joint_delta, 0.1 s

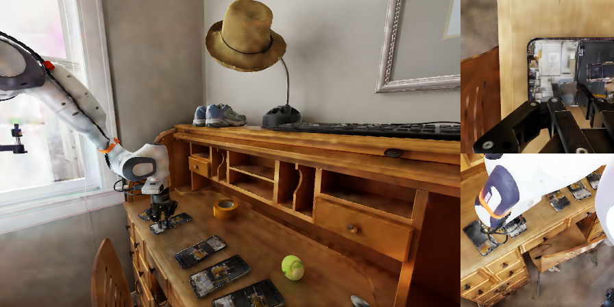R joints 13 39 -11 -108 13 148 94, 630 23 195, 0 -1 -100, 99 -17 0, 20. Camera 232 -642 638, 78 60 -19, 61 -79 0

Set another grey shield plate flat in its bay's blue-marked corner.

R502497499497499500502480
